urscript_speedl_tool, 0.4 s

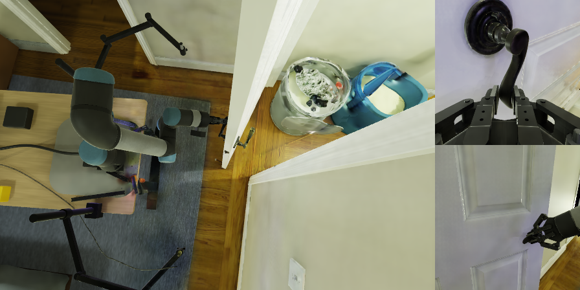R 34 1171 329, 81 58 8, -58 77 28, 17. Camera 1323, 0 98 18, 100 0 0

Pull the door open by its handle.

speedl(in_tool([-0.024, 0.036, -0.037, 0.02, 0.09, 0.05]), a=5)
rq_move(255)
